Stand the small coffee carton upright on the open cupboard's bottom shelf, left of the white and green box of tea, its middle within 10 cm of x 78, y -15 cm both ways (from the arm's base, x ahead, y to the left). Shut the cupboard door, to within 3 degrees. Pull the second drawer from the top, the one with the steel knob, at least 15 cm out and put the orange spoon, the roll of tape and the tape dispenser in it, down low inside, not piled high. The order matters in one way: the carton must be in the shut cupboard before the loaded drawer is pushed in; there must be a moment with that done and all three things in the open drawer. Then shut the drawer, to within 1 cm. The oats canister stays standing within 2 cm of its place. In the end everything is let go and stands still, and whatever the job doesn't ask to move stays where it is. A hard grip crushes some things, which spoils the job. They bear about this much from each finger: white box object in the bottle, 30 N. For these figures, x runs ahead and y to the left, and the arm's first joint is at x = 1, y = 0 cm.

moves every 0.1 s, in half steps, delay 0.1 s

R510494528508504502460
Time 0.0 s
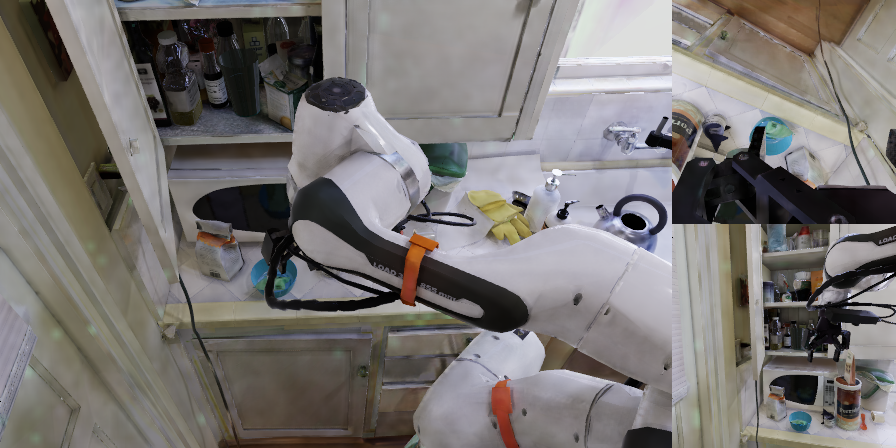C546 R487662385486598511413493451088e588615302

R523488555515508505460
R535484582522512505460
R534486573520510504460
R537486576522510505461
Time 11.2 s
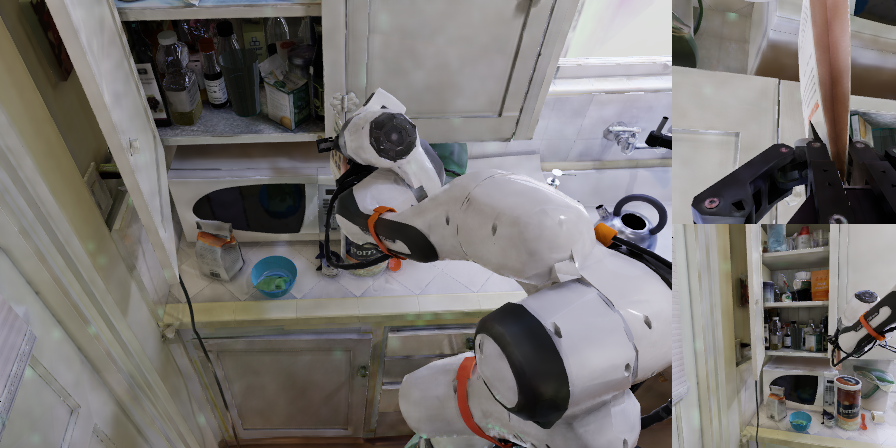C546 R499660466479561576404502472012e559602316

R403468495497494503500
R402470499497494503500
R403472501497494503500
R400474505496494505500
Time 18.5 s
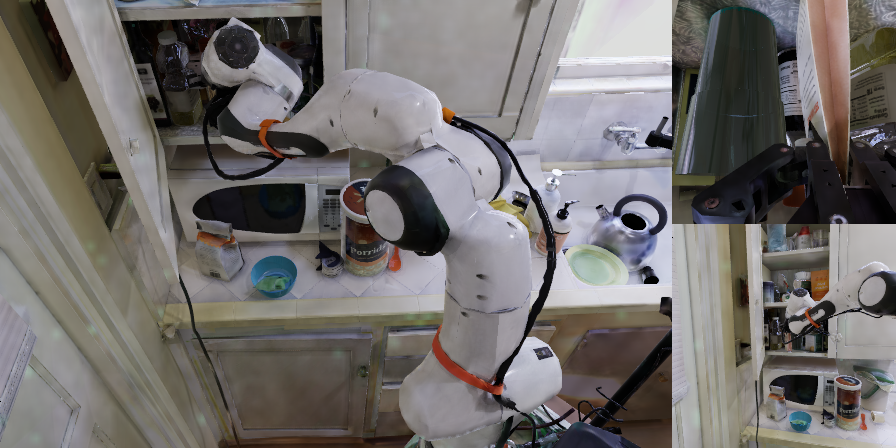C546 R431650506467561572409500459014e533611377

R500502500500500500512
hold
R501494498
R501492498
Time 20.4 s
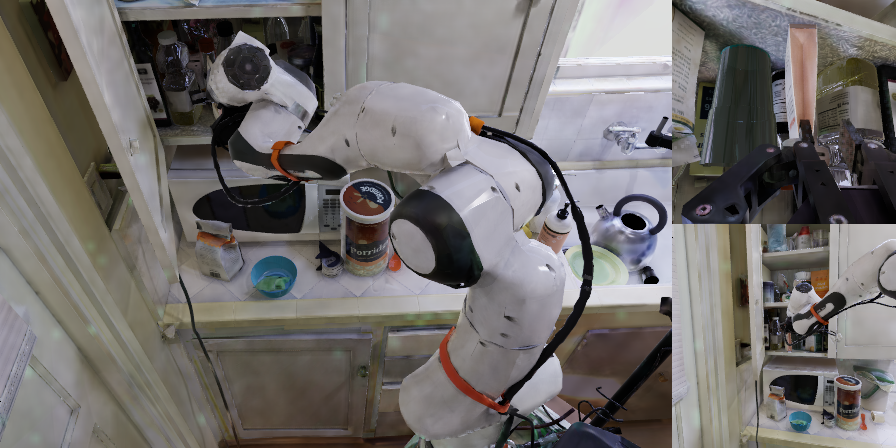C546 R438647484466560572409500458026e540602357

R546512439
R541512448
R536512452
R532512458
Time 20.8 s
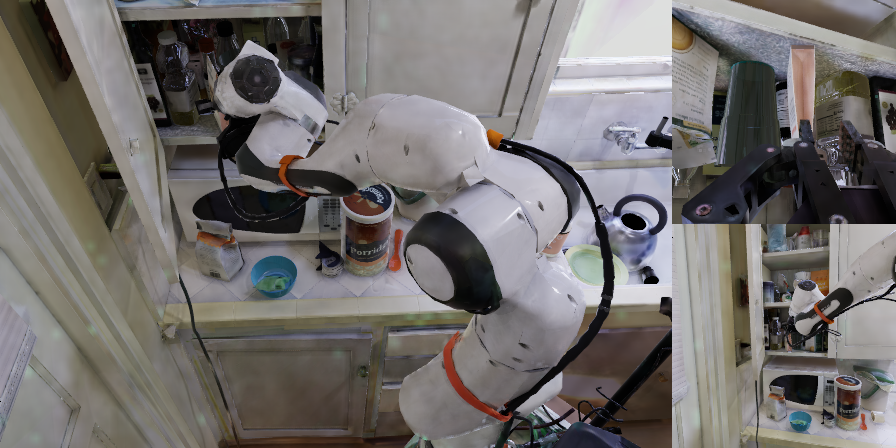C546 R443647477467560573409500459026e543600348

R526510462
R523510467
R520510470
R517510472
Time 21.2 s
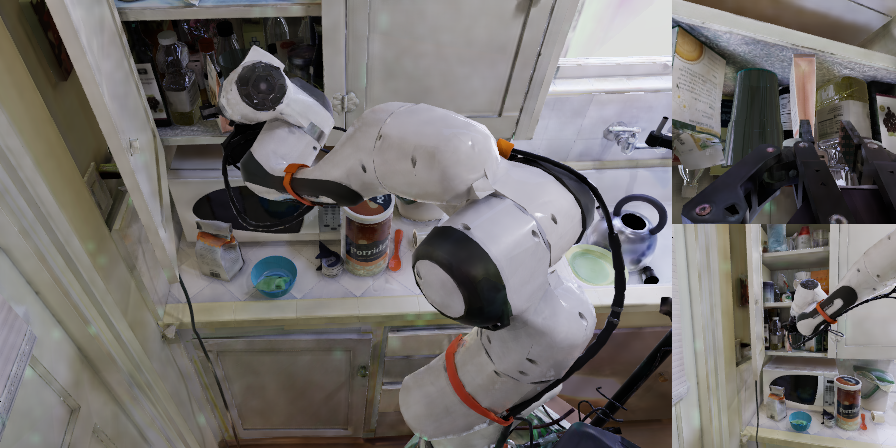C546 R445647473468560573408500460026e545599343

R517510472
R516510476
R512512481
R510512486
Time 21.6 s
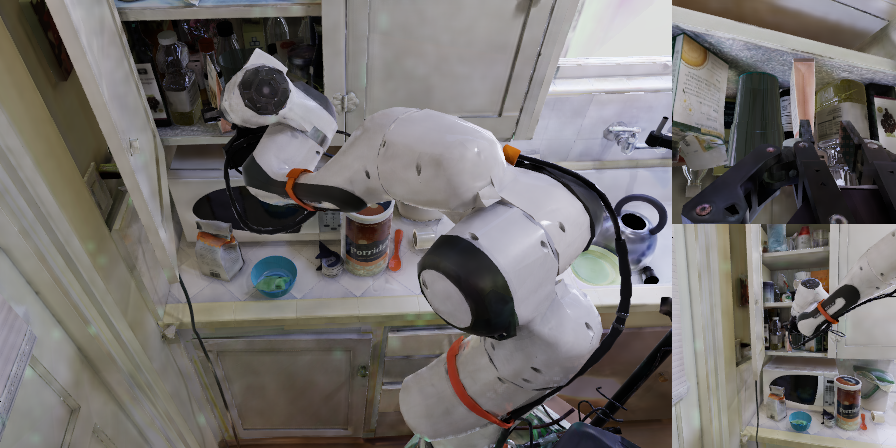C546 R446647470468560573408499460026e546599341

R507512490
R507512492
R505510491
R504508493
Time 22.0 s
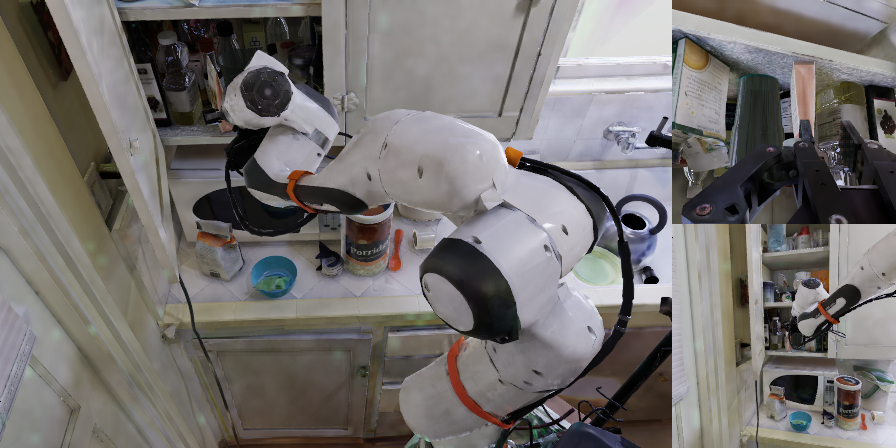C546 R447648470467561572409499460026e546599340

R504506495
R503502497
hold
hold
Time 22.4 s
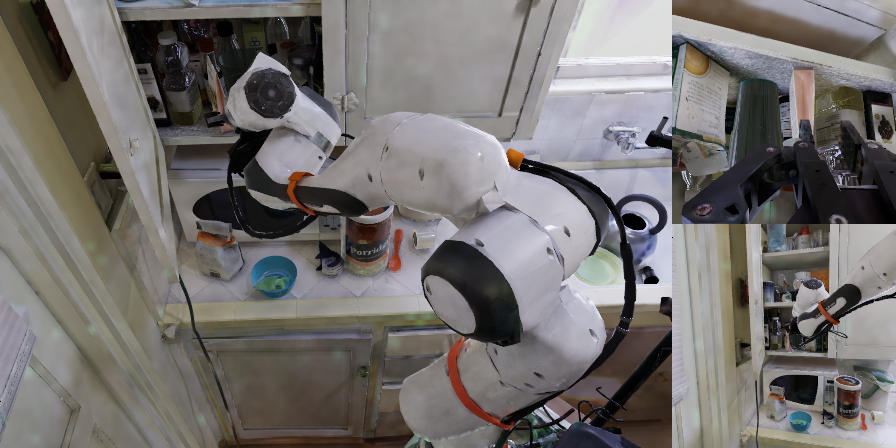C546 R448648469467561572409500459026e547599339

hold
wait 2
R496502472
R497502442
R498504413
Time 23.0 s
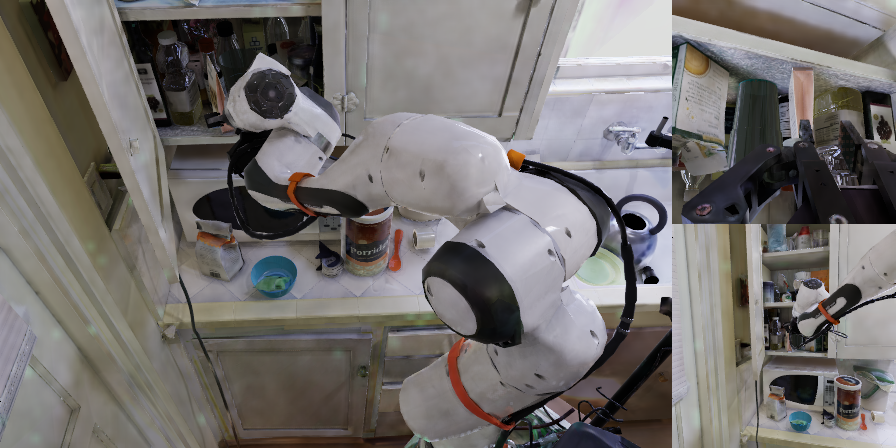C546 R447649467467561572409500458026e547599337

R502502421
R504502413497506501500
R507504410497508501500
R507508404496510501500
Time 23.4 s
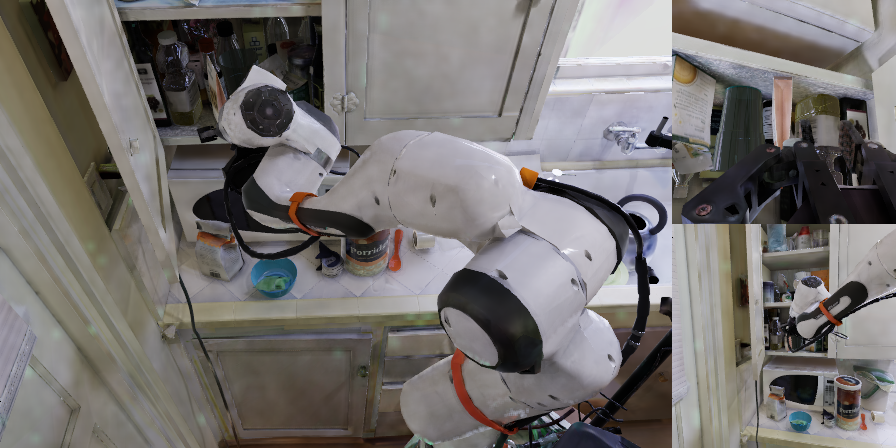C546 R445648455465561571410500456026e550600329

R508508421496510499500
R509508417496510499500
R510508415496510499500
R508510406496510499500
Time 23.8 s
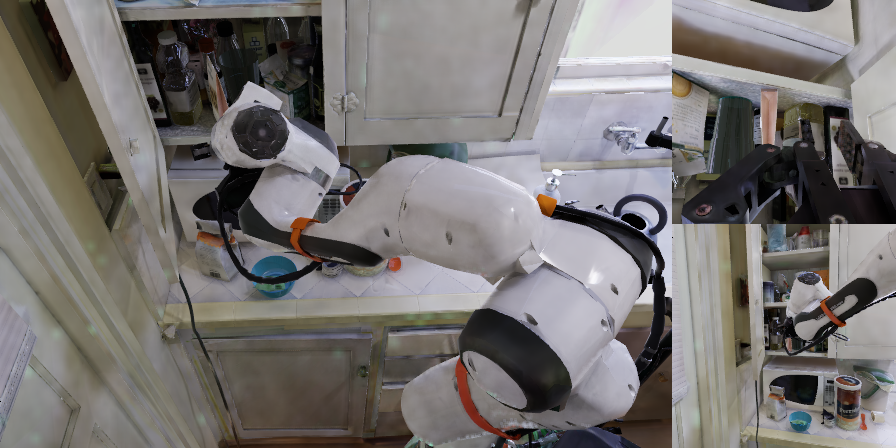C546 R445649443466562571410500456026e554601321

R509508423498510499500
R508506419498510499500
R509508417498510499500
R508508406496510501500
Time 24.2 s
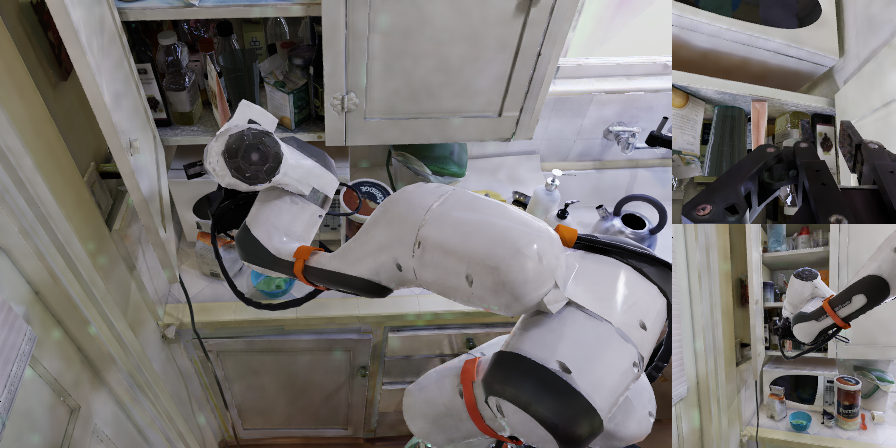C546 R445649431466562571410500457026e558603313

R507508425497510501500
R510506421498510499500
R508508419498510499500
R508510408498510499500
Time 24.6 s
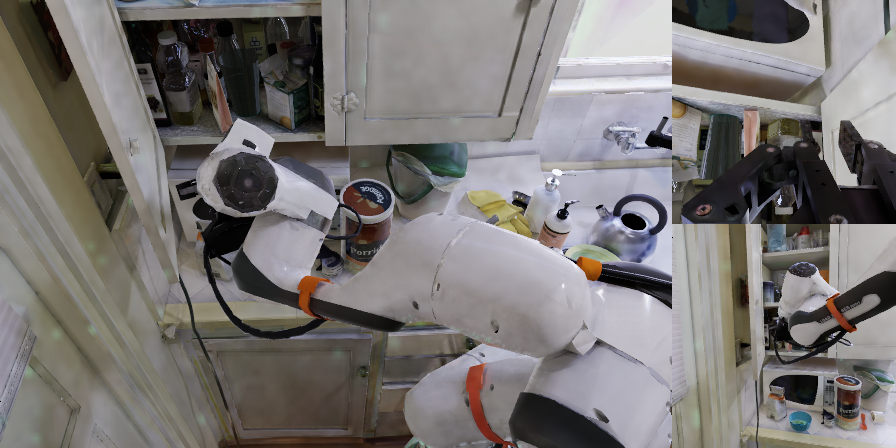C546 R444649419467563570409500457026e562606307

R506508426498510499500
R507508423498510499500
R508508421498512499500
R504508411498510499500
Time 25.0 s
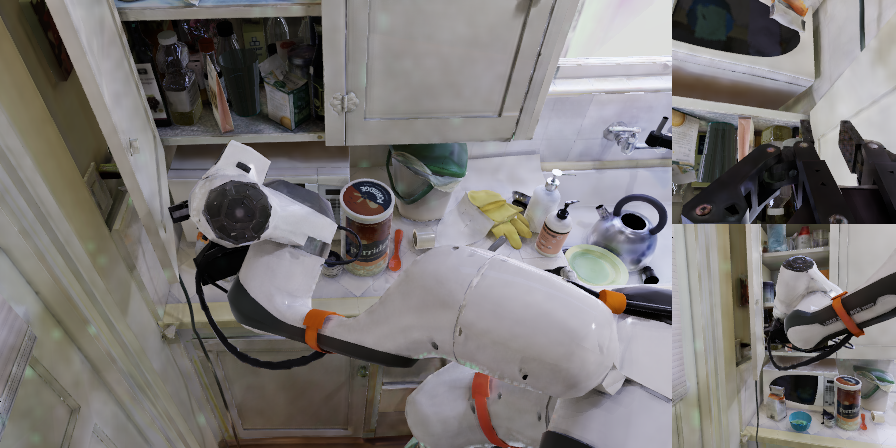C546 R444650407468564570409500458026e567609301

R504506428500510500500
R496508425500512500500
R488510425500512500500
R480512416498514499500
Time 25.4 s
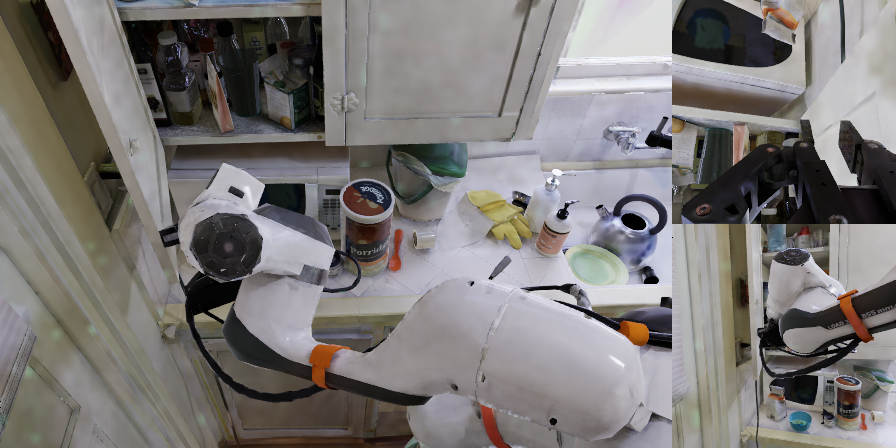C546 R443651395468564570409500459026e570612297

R481508433498512499500
R463504444498514499500
R443506453497516501500
R424510453497516501500
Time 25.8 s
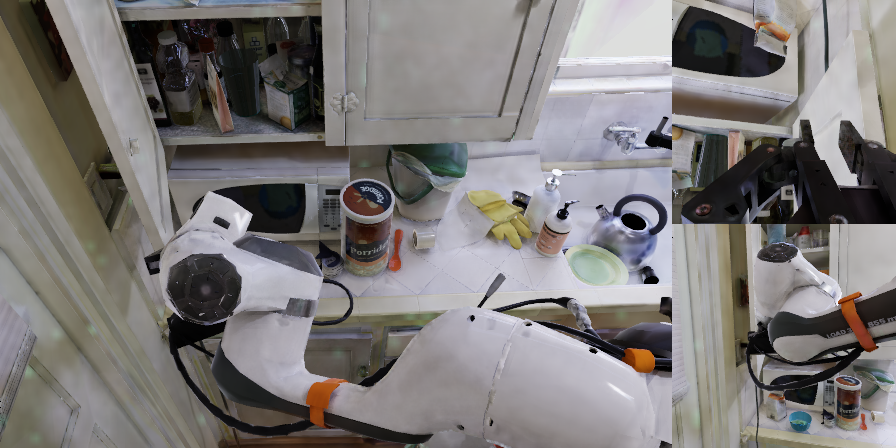C546 R440652384470564571408500461026e570614295

R430510470498516499500
R420510481496516499500
R411510489496518499500
R397510489496518501500
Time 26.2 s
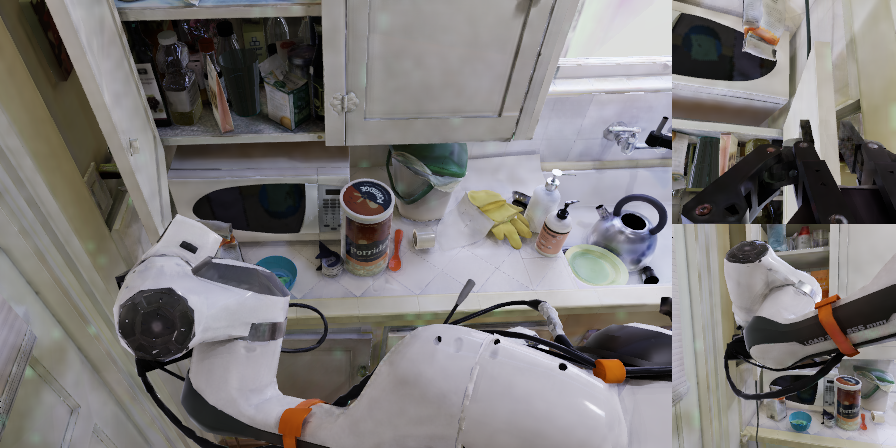C546 R431654379473563572407501465026e562613295

R411508496496516501500
R410506514497516501500
R409504530497518501500
R404504539499520502500
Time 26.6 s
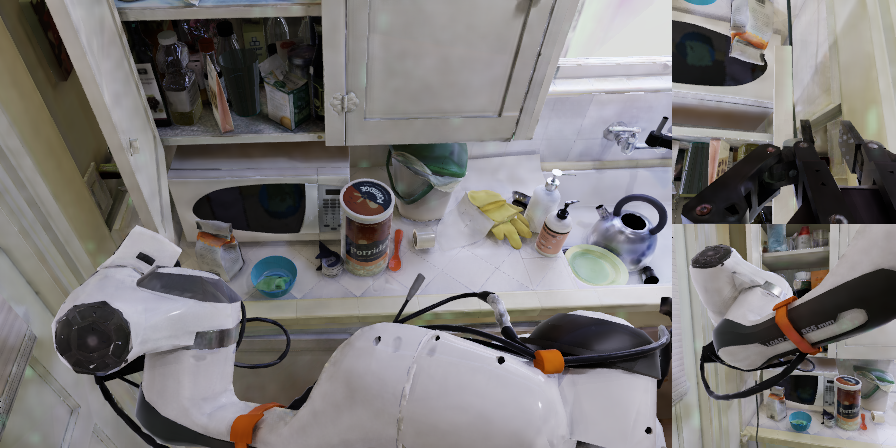C546 R420656378476564573405501469026e550611297

R422502564497518501500
R442496585497516501500
R463490599497516503500
R473490580497512503500
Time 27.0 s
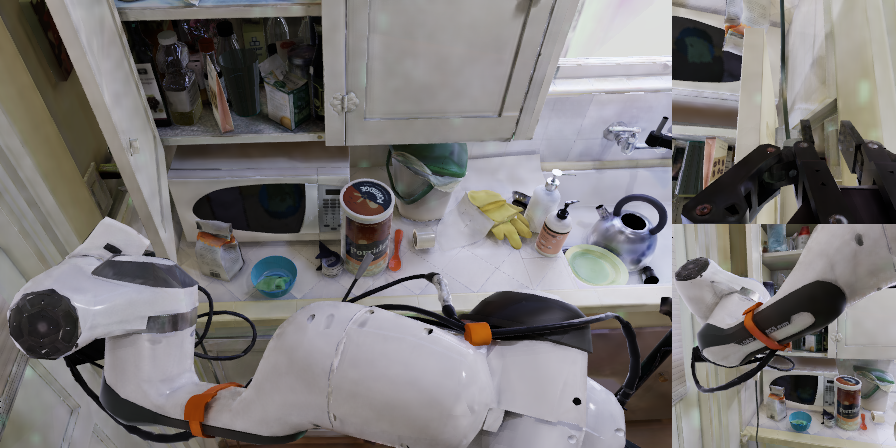C546 R412658388481564575403502475026e539609302

R499492571497510503500
R520492563499508504500
R541490571499508504500
R537494557
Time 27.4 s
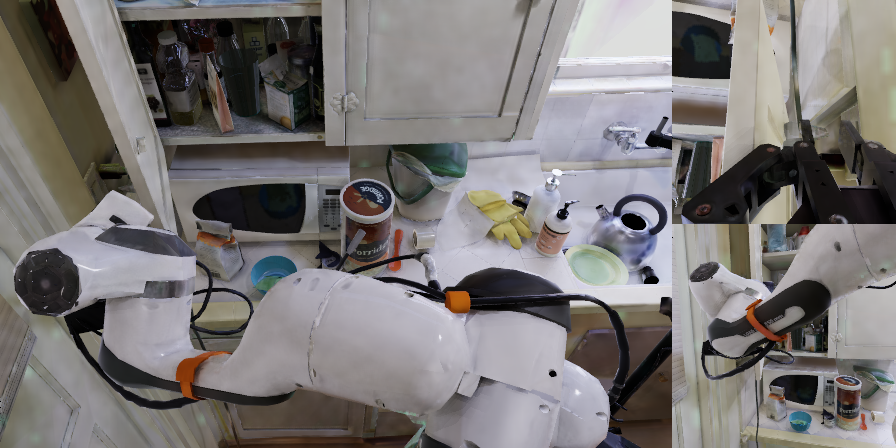C546 R414657397484565574402500479026e537608307

R551500551
R562502542
R577502541
R567500533
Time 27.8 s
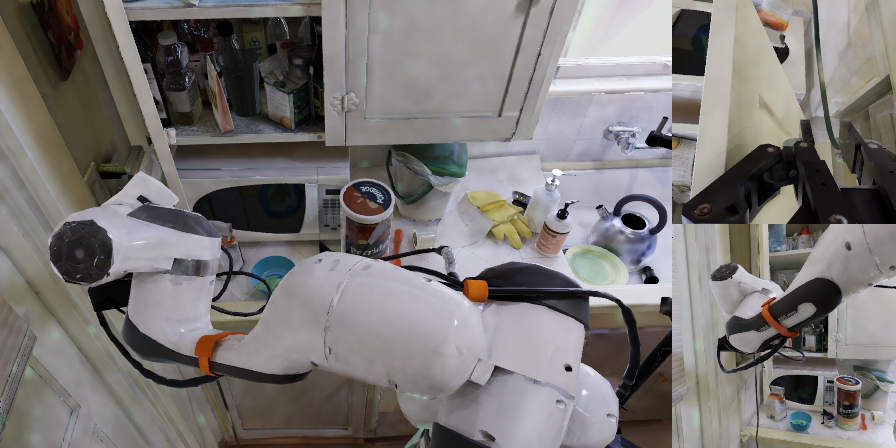C546 R422656404484566574402499480026e541607307

R570500537
R573502542
R581502548
R567502540
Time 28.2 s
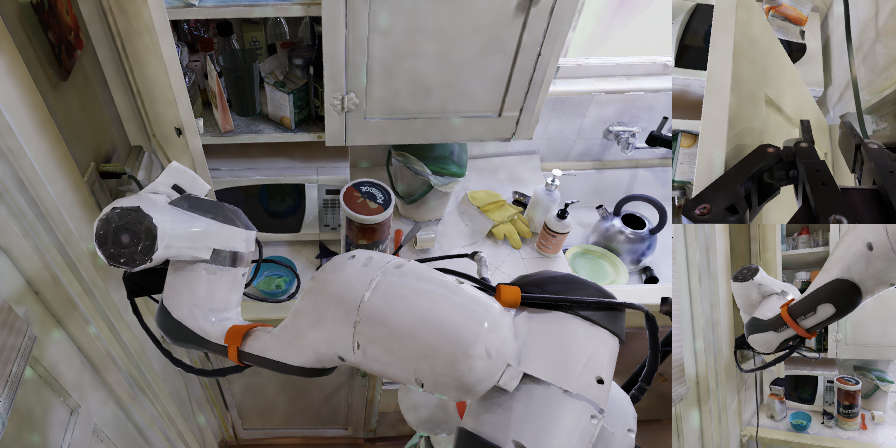C546 R432656410484565574402499480026e547607305

R566502544
R565504547
R571504555
R559504547
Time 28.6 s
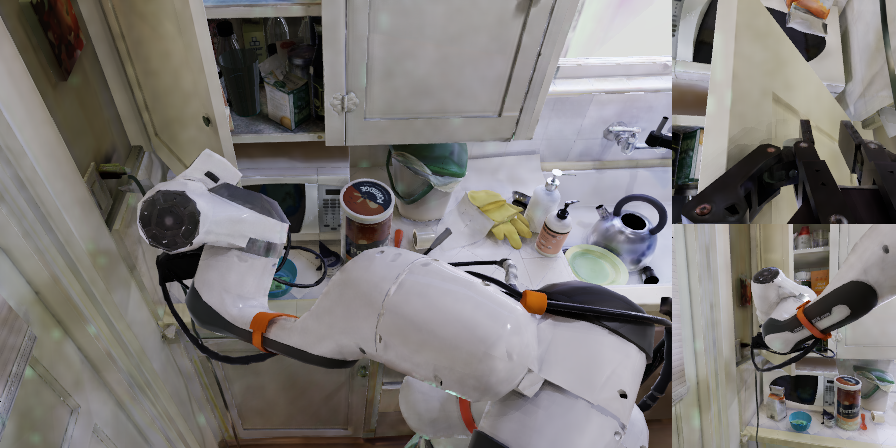C546 R442656417484565574402499480026e550607303

R557504551
R557504553
R563504561
R551504551
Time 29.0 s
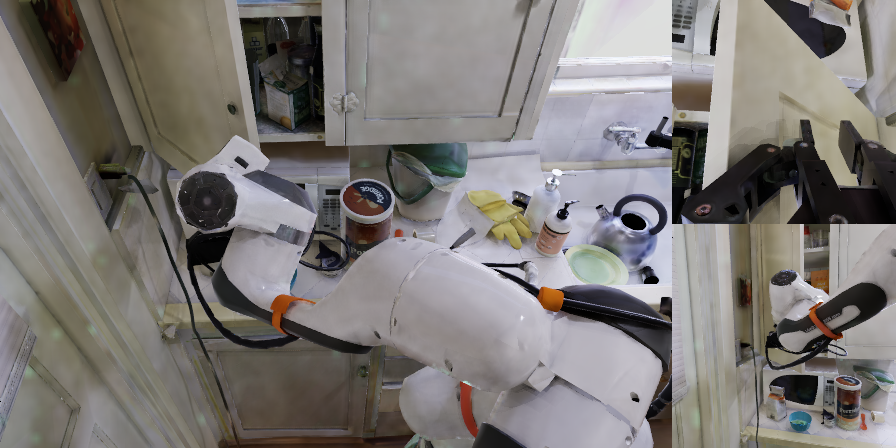C546 R451656425484565575402499480026e553607303

R549504557
R547504563
R550502574
R539504564
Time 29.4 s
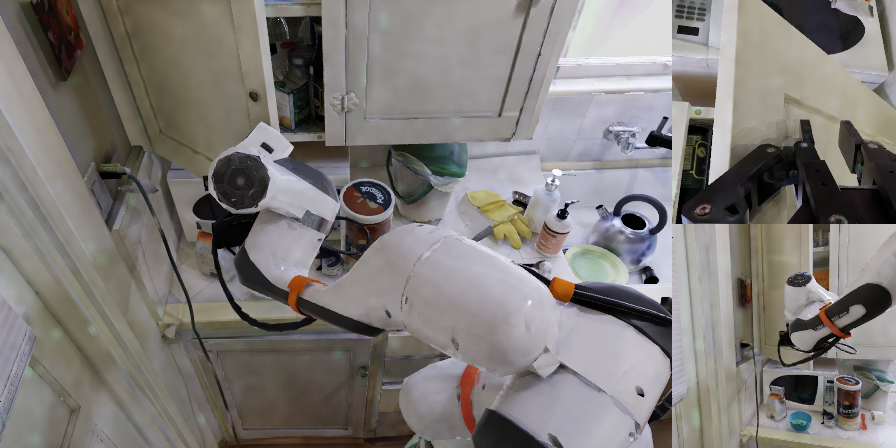C546 R459656433484565574402498480026e554607304

R538504575
R537506583
R542504595
R535506582
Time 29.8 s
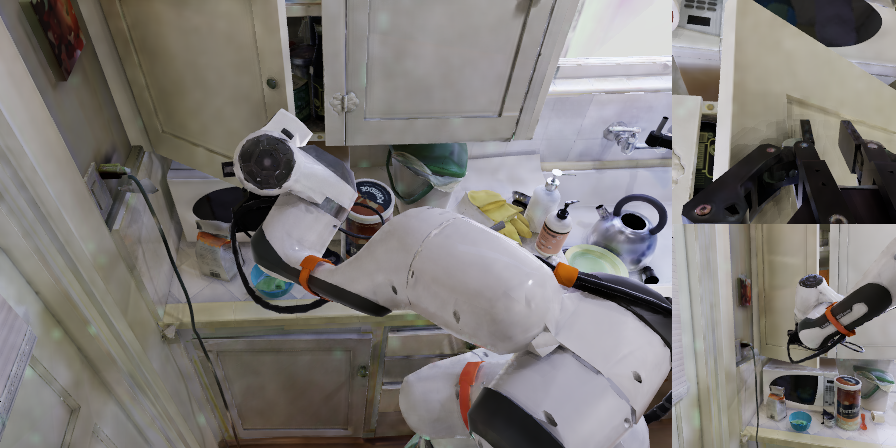C546 R464656442483565574402498480026e553605307

R533506588
R532504594
R531500604
R520498590
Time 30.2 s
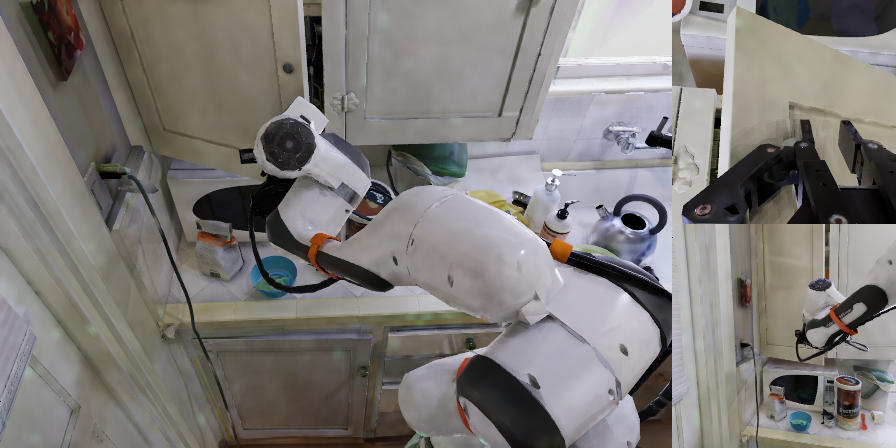C546 R470657452483565574402498480026e552603313

R518498598
R514498603
R515496614
R510496595
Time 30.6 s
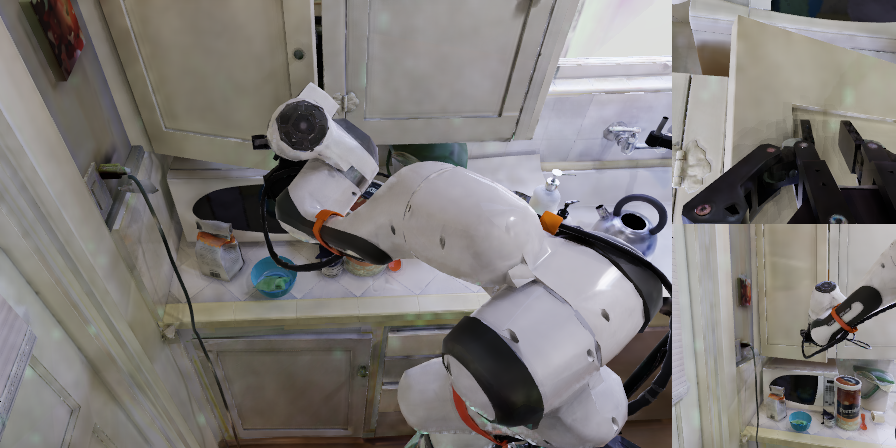C546 R474657463484565574402498480026e550601320

R508498601
R505498598
R502496595
R500496580
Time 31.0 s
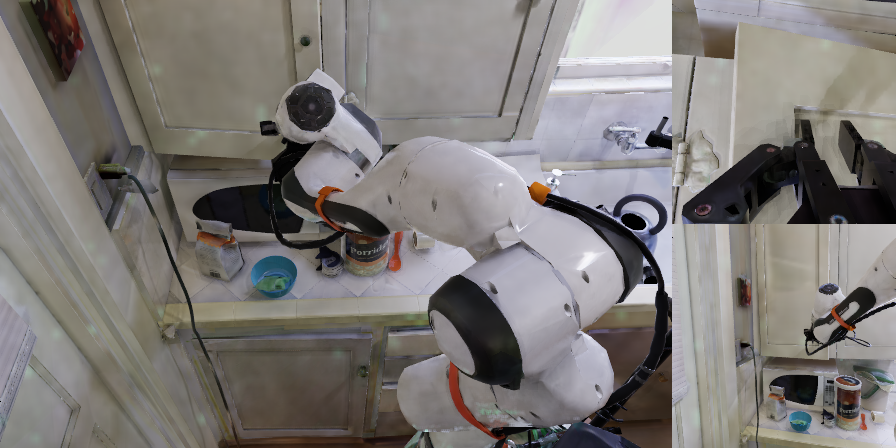C546 R476657473484565574402498480026e548600329

R498496573
R498496566
R496496561
R496496560
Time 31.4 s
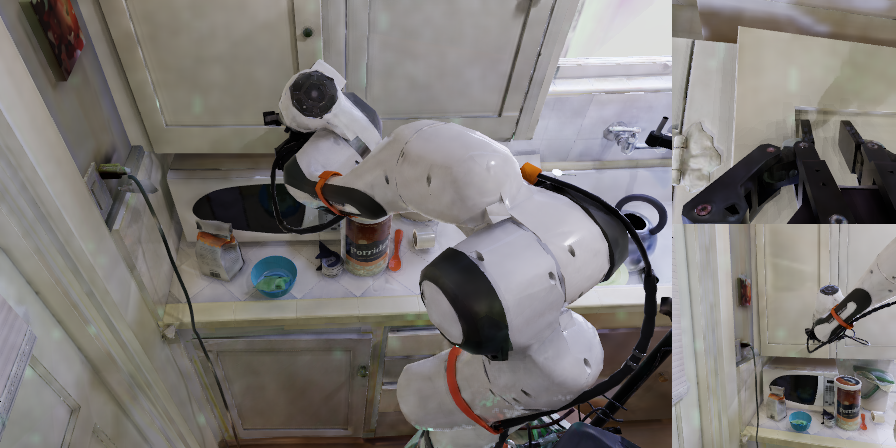C546 R477657480484565574402498480026e547599335

R497496549
R496496547
R497496545
R496496541
